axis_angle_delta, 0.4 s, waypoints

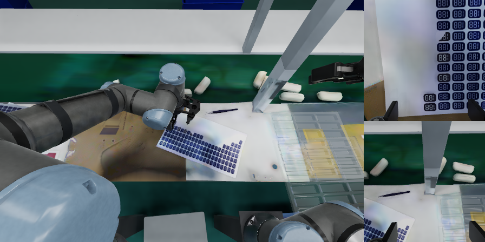R 370 -364 420, 46 0 -89, 0 -100 0, 88. L 446 17 42, 0 0 -100, -92 39 0, 87. Camera 88 -10 774, 43 0 -90, 0 -100 0

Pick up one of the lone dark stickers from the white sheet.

left position: 0.1 0.0 -0.9; rotation: 0.24 0.81 -0.54 0.2; gripper: 4.6
